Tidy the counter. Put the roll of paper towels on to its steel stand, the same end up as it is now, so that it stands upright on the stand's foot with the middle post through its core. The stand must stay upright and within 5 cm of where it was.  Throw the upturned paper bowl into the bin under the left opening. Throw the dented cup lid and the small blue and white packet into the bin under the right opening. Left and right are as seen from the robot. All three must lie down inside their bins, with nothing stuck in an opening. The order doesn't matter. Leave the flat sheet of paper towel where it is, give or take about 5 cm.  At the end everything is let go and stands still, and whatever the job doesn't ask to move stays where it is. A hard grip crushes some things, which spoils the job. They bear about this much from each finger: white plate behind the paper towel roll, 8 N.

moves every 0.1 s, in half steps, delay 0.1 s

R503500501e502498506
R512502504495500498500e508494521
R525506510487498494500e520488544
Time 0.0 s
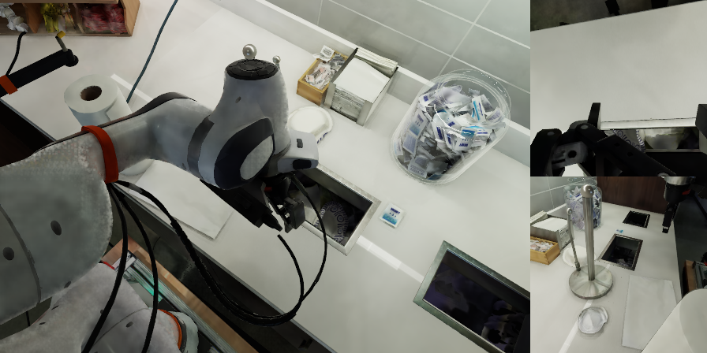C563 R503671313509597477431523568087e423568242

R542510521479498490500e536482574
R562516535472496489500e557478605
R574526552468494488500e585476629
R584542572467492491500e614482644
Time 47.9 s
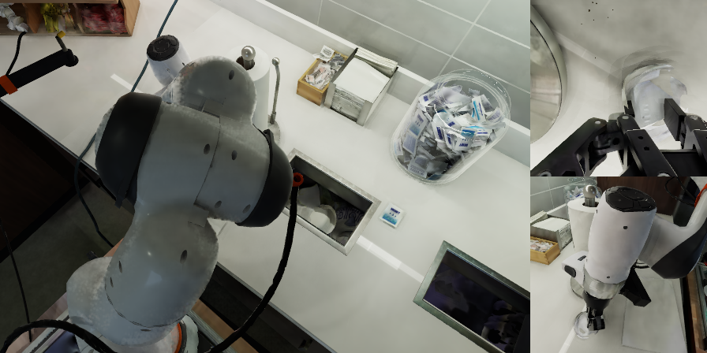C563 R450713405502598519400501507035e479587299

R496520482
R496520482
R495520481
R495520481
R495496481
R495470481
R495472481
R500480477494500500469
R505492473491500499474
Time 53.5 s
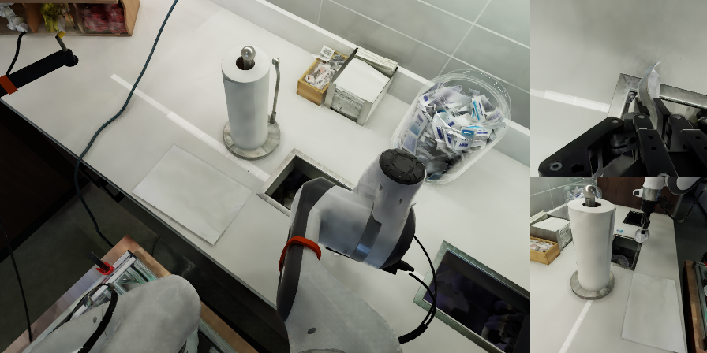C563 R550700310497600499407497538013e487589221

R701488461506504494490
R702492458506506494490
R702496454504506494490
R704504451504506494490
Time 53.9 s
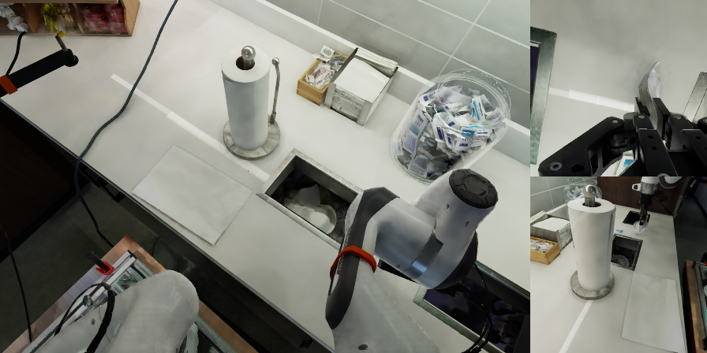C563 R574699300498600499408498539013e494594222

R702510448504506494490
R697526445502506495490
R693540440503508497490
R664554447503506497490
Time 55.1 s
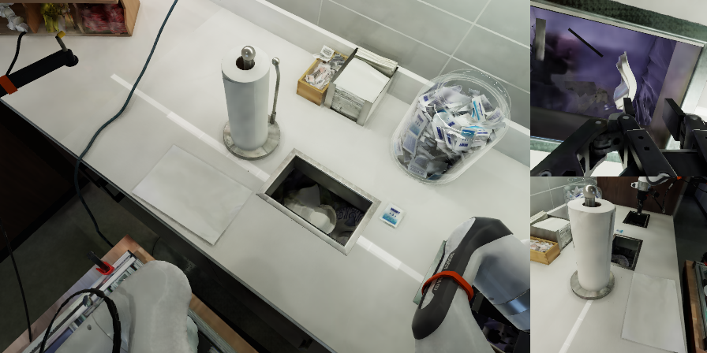C563 R614705284498600500409498540040e511614228

R523514498499504498540
R513512500502504499529
R506504500500504500517
R500498500500504500505
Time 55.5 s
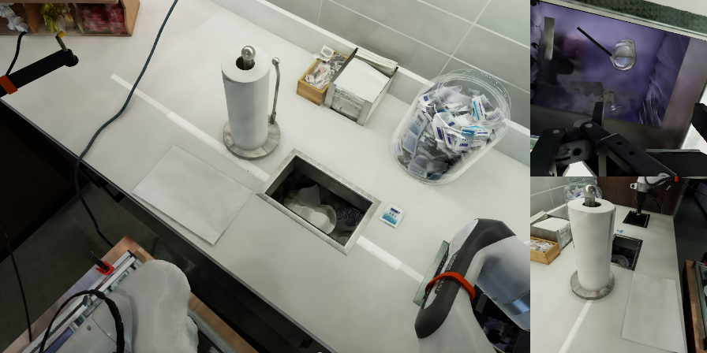C563 R618707284499600500409499541085e513617229

R497492499
R496490501
R496492499
R495494498
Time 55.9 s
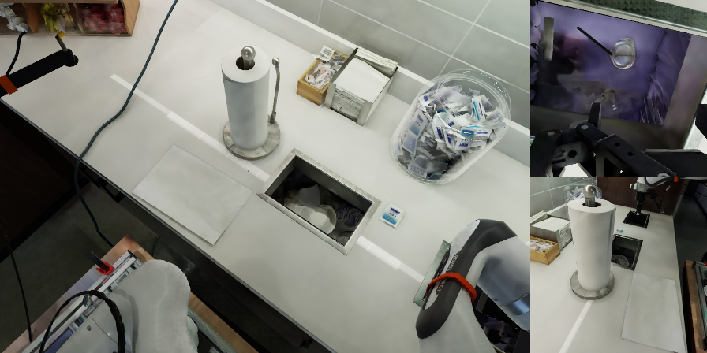C563 R618707284499600501410499543087e513618229

R496496495
R496498495
R496498495
R496496495
R496496495
R496498495
R496498495
R497500497
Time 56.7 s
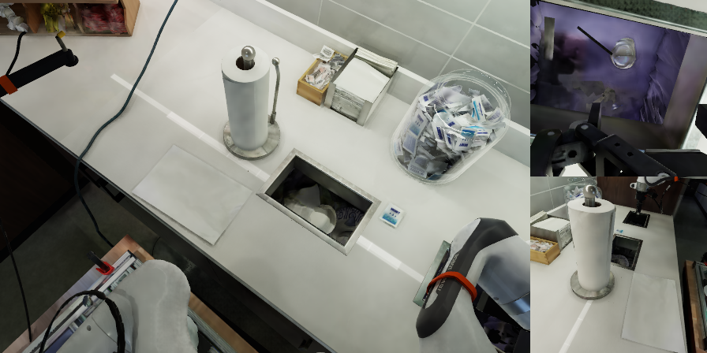C563 R618706284499600500410499543087e513617229

R495502498
R496504499
R496504499
hold
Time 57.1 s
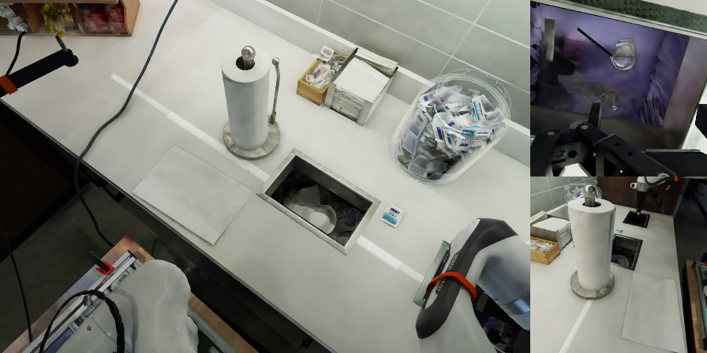C563 R618707284499600500410499543087e513617229

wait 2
R503498503
R503498503
R503500503
R503500503
hold
R482488528502502499500
R463476552502506499500
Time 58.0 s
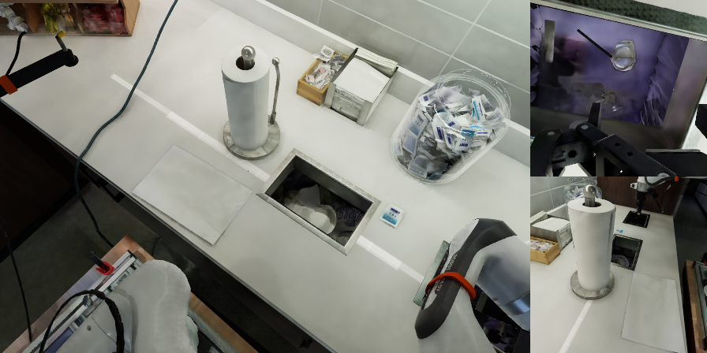C563 R618707284499600500410500543087e513616229

R432470589500510500500
R408468615500514500500
R393482628500516500500
R388498630500516500500
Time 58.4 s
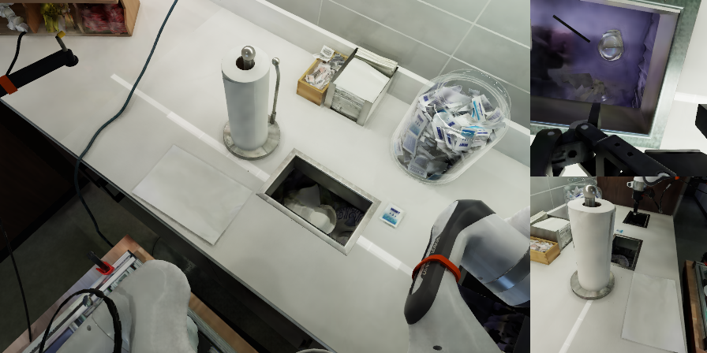C563 R612704294500600500412500547087e512614230

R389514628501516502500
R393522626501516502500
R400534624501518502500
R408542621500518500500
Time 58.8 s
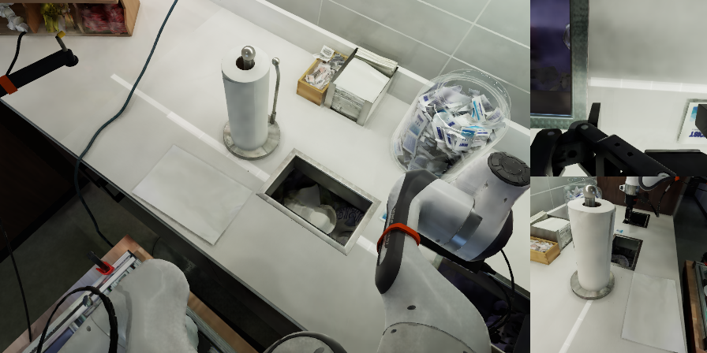C563 R592707316499600500417500556087e511608234

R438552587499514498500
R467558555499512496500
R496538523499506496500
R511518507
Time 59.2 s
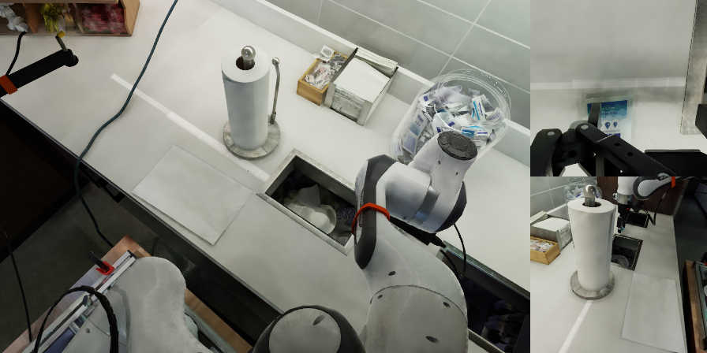C563 R580715330498600500422499562087e513609240

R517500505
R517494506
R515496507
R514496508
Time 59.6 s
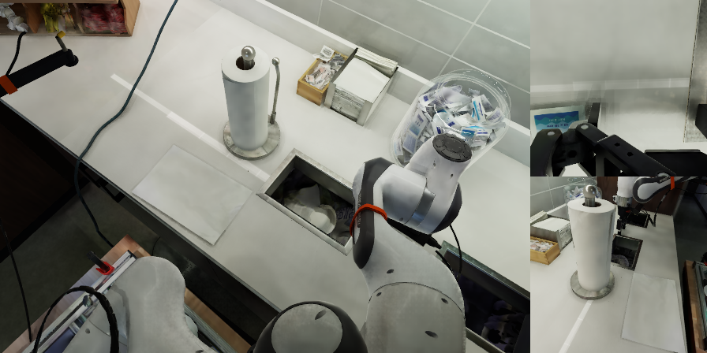C563 R580717330498600499422499563087e513609241

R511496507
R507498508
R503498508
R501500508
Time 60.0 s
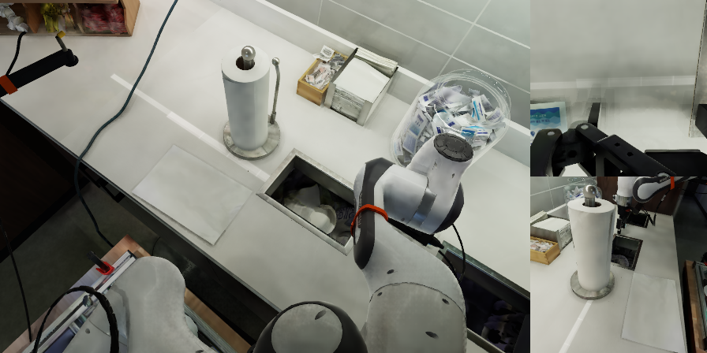C563 R582716330500600499422500563087e513609241

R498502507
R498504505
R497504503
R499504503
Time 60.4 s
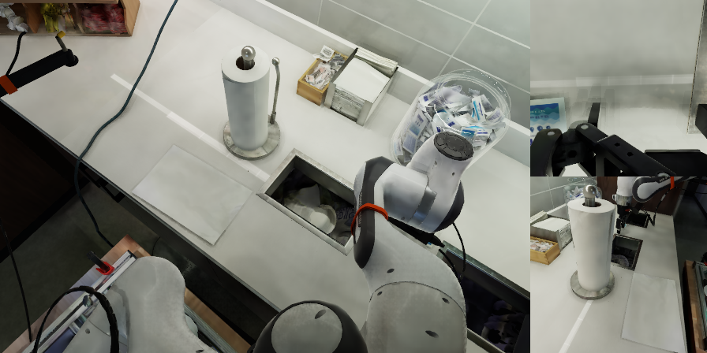C563 R582716330500600500422500562087e513609241

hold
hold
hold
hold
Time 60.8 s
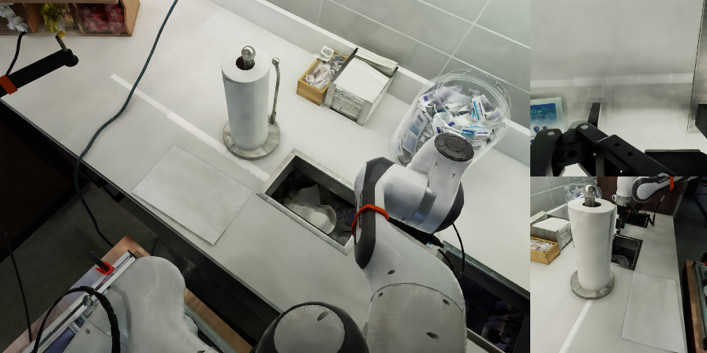C563 R582716331500600500422499563087e513610241

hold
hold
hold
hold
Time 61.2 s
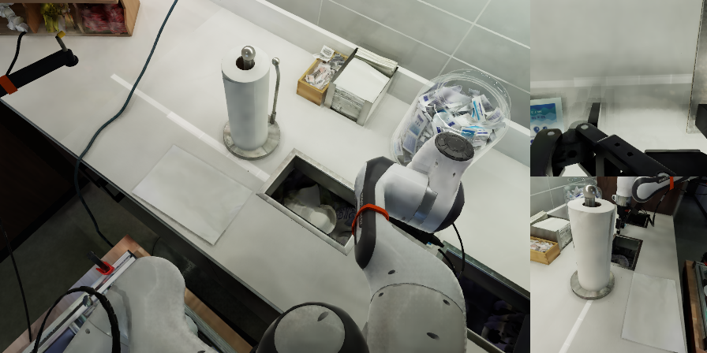C563 R582716331499600500422499563087e513610241

hold
R517482488
R532464478
R565456457
R589454440
R598478430
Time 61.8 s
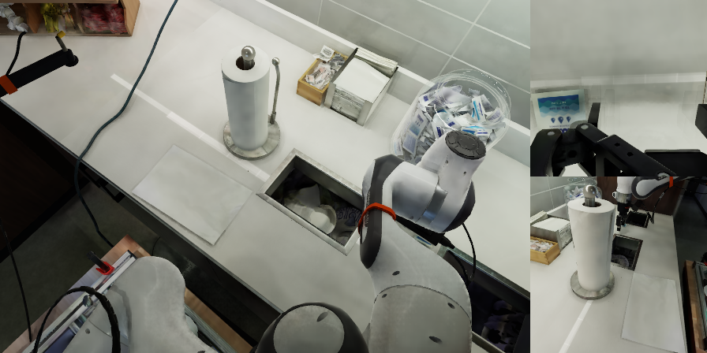C563 R588712327501600498423502563087e514610241

R596506431504496505500
R565538457506496506500
R536558481506496506500
R512548504506496506500
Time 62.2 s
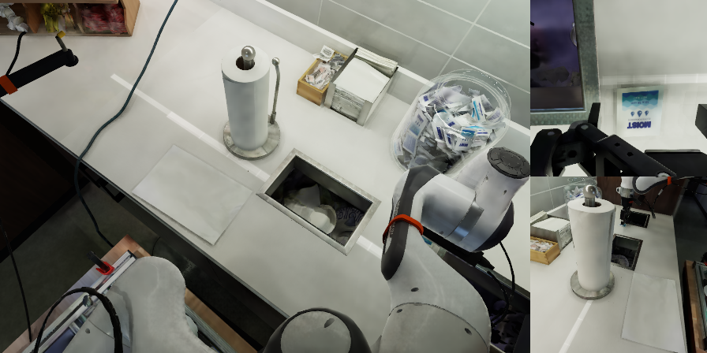C563 R602712316502600497422503563087e515613240

R504528516505496502500
R507508514
R510498509
R510496505
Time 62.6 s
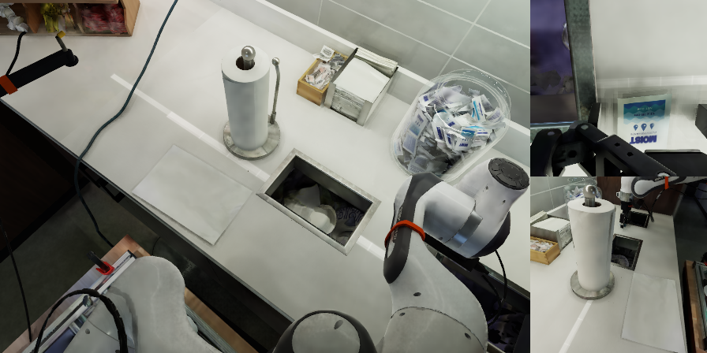C563 R601717317498600499422499563087e516617240

R509496501
R509498501
R504500501
R502500499
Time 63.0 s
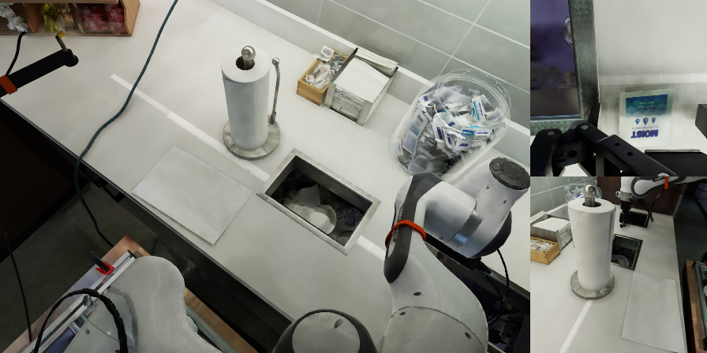C563 R603717317500600500422500562087e516617240

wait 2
R497496499
R497496499
R499496496
R499496496
R499498496
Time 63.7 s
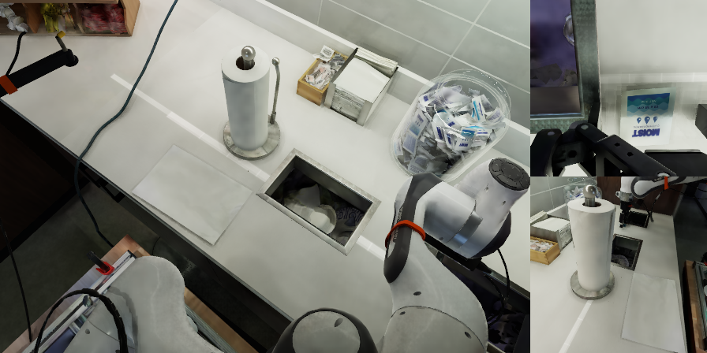C563 R603717318500600500421500562087e517617240

R497498499
R496500499
R496500501
R494500500
R494500500
R492500501
R492500501
R492500501
R492500501501502502460
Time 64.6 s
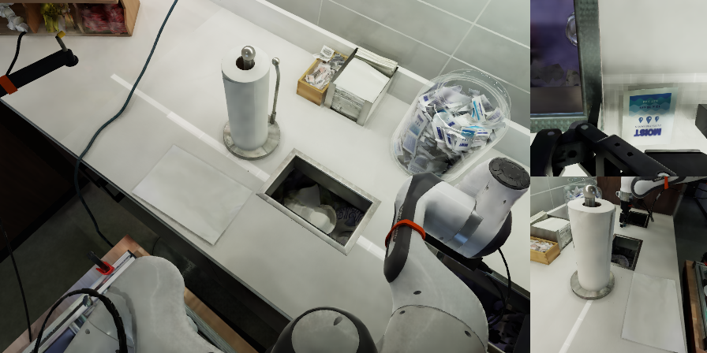C563 R603716317500600500421501562087e516617240

R492500501501502502460
R494500500501502502460
R494500500501502502460
R492506501501502502460
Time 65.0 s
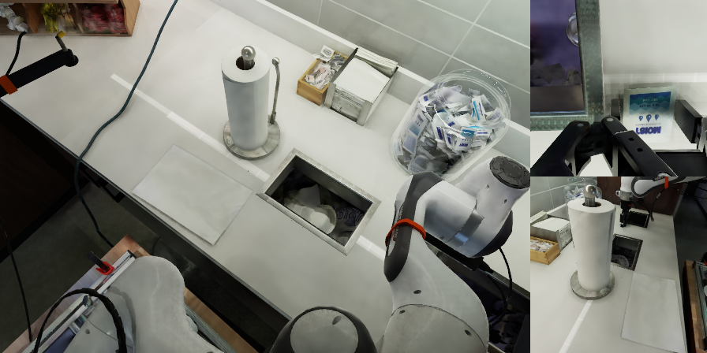C563 R603716317501600500421501562056e516616240

R493504498501502502460
R495504498501502502460
R495504498501502502460
R495504498
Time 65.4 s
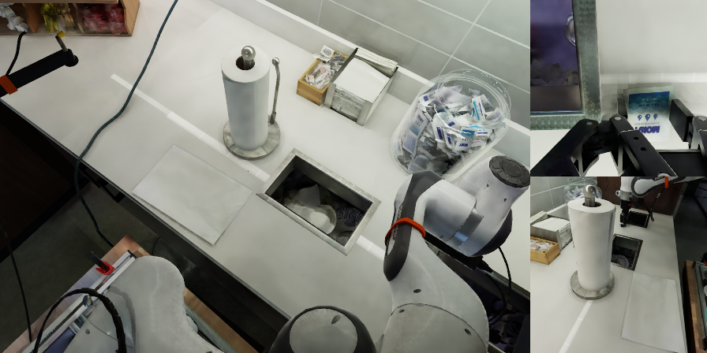C563 R603715318500600500421501562046e516616240

R495504498
R495504498
R495504498
R495478498
R495454498
R497454497
R499458496
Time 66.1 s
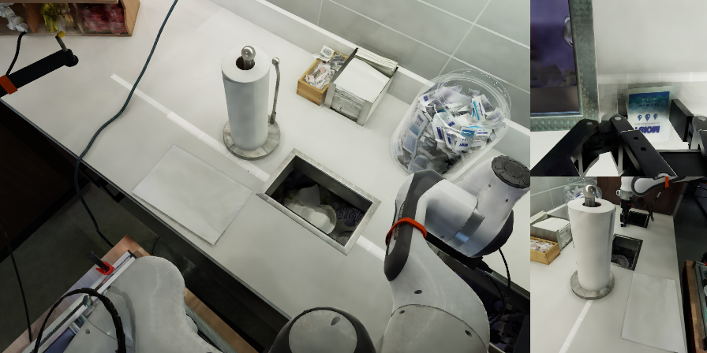C563 R602714318499600501422499562046e516615240

R501472496
R501482497
R501488497
R502488499
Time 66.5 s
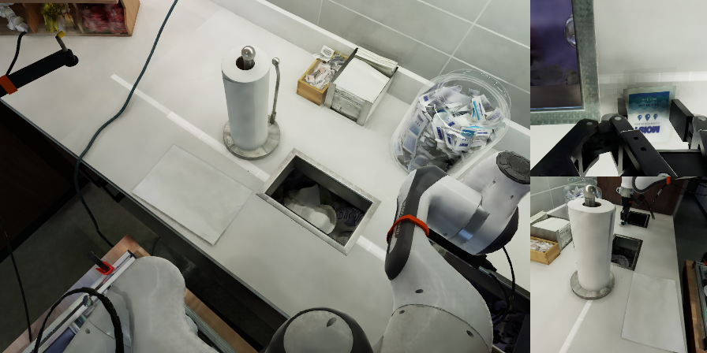C563 R602711317499600500422500562046e515614240

R502488499
R502490499
R504494499
R504498499
